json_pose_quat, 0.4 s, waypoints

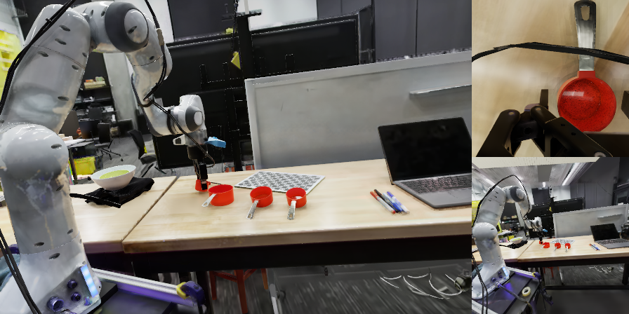R 585 -40 20, -3 0 -100, -78 -63 2, 78. Camera -373 -599 386, 90 38 -23, 36 -93 -12
{"arm": {"position": [0.585, -0.040, 0.020], "rotation": [0.007, 0.902, -0.432, -0.011], "gripper": 0.078}}

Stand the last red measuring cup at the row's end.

{"arm": {"position": [0.588, -0.039, 0.017], "rotation": [-0.002, 0.906, -0.424, -0.001], "gripper": 0.023}}
